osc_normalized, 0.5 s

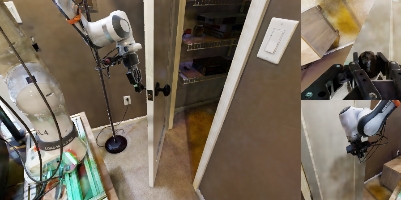R 371 86 885, 2 -44 -90, 67 68 -31, 36. Camera 98 -499 1285, 40 70 -59, 86 -51 -1

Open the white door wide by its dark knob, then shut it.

[-0.239, 0.363, -0.003, 0.204, -0.253, -0.198, 1.00]
